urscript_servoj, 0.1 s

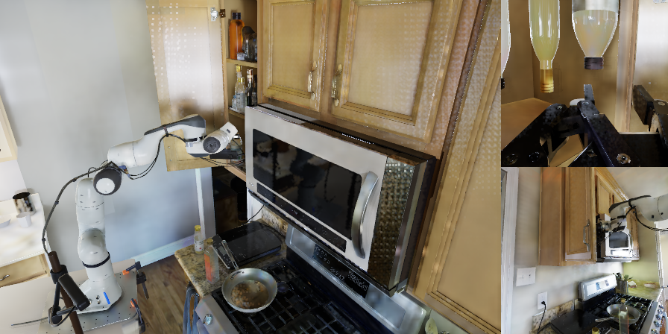R joints 2 9 -9 -78 80 112 -83, 710 147 722, 48 86 -18, -87 49 -1, 44. Camera 268 -1373 1243, 31 86 -41, 94 -35 -1
servoj([0.0354, 0.1510, -0.1548, -1.3629, 1.3908, 1.9485, -1.4490])
rq_move(129)

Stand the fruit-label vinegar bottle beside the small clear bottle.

servoj([0.0494, 0.2643, -0.1498, -1.2108, 1.3519, 1.9480, -1.3852])
rq_move(130)
